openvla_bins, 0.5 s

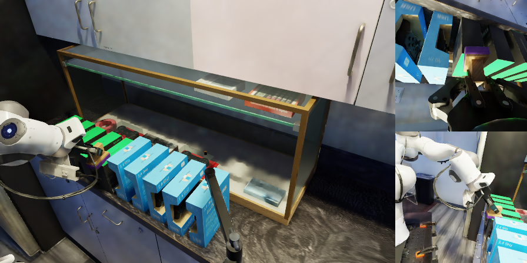R -360 72 1014, 28 21 94, -94 -15 31, 23. Camera 793, -6 -83 -56

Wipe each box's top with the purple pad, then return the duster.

128 127 129 128 127 127 0
